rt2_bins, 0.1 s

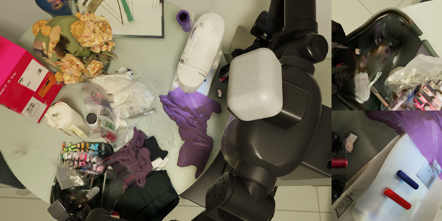R 165 -296 61, 39 43 -82, 74 -68 0, 24. L 477 517 71, 33 -17 -93, -43 -90 1, 28. Camera 192 287 1258, 12 -26 -96, -90 -43 0

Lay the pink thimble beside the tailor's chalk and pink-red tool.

0 128 127 127 127 129 130 234 129 128 127 128 128 128 179
